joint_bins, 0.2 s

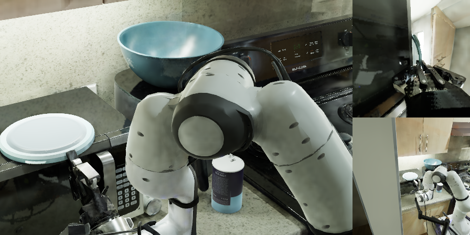R joints 47 35 -6 -135 -147 58 -93, 552 299 281, 74 10 66, -66 -8 75, 13. Camera -458 638 904, 76 -46 -45, -52 -85 0

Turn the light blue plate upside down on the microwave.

128 128 128 129 129 127 128 0
